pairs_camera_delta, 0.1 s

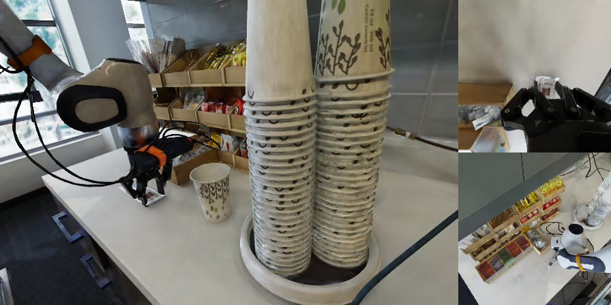R -205 122 605, 1 88 47, -63 37 -68, 49. Camera 331, -11 -92 -38

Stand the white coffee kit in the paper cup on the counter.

position x=+0 y=-58 z=-34 rotation rx=-1.1 ry=+0.4 rz=-1.8 grip=-40
